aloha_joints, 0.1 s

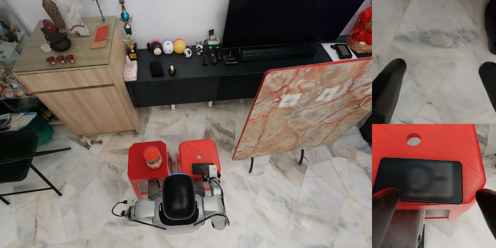R joints 11 -15 -2 -11 11 39 4, 260 -191 85, 71 4 -70, 4 -100 -1, 73. L joints -6 19 11 85 7 -5 -9, 73 329 -66, 21 21 -95, 3 -98 -21, 73. Camera -129 -22 1289, 54 -3 -84, -5 -100 0
[-0.109, 0.336, 0.183, 1.492, 0.114, -0.086, -0.163, 1.00, 0.187, -0.260, -0.038, -0.199, 0.199, 0.684, 0.070, 1.00]

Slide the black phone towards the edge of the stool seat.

[-0.109, 0.336, 0.183, 1.492, 0.114, -0.086, -0.163, 1.00, 0.109, -0.234, -0.023, -0.102, 0.184, 0.688, 0.044, 1.00]
